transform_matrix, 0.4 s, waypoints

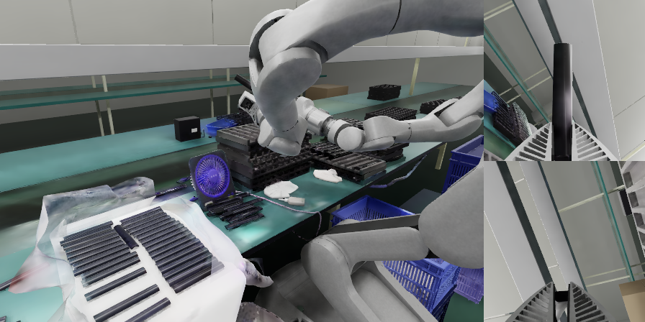R 646 20 319, 97 4 24, 21 35 -91, 15. L 666 55 338, 79 -58 19, -44 -32 84, 19. Camera -94 782 490, 71 -60 -36, -64 -77 0
right matrix: 0.115 0.212 0.970 0.646 -0.937 0.348 0.035 0.020 -0.331 -0.913 0.239 0.319; gripper: 0.015
left matrix: 0.427 -0.439 0.791 0.666 0.749 -0.317 -0.581 0.055 0.506 0.841 0.193 0.338; gripper: 0.019

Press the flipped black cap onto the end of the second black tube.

right matrix: 0.113 0.214 0.970 0.647 -0.938 0.344 0.034 0.021 -0.326 -0.914 0.240 0.321; gripper: 0.012
left matrix: 0.432 -0.439 0.788 0.664 0.747 -0.316 -0.585 0.054 0.506 0.841 0.192 0.337; gripper: 0.013
